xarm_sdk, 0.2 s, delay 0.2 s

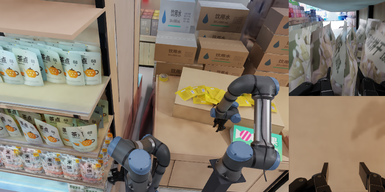R 487 -491 -102, -1 22 -98, 100 5 0, 50. L 267 505 -307, 22 97 -10, 97 -22 -3, 36. Camera -501 368 1165, 76 -14 -64, -14 -99 5
right.set_servo_cartesian([486.5, -490.8, -101.6, 180.0, -12.7, 93.1])
right.set_gripper_position(483)
left.set_servo_cartesian([266.6, 505.1, -306.6, -161.3, -84.0, 58.5])
left.set_gripper_position(348)

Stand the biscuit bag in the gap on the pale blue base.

right.set_servo_cartesian([486.6, -490.9, -101.6, 179.9, -12.7, 93.0])
right.set_gripper_position(487)
left.set_servo_cartesian([270.2, 515.1, -312.1, -161.9, -84.0, 59.1])
left.set_gripper_position(343)
